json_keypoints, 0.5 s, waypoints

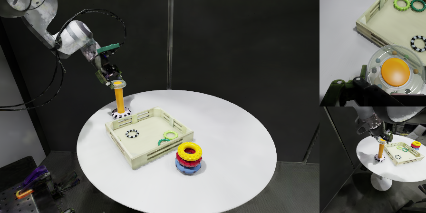R 628 275 181, 26 -58 -78, -90 -44 3, 84. Camera 187 -489 531, 60 64 -48, 72 -69 0
{"arm": {"points": [596.4, 344.3, 273.6, 674.1, 298.4, 179.0, 581.0, 252.2, 182.1]}}

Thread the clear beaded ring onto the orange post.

{"arm": {"points": [597.5, 346.2, 200.2, 660.5, 293.4, 107.1, 603.2, 264.7, 106.7]}}
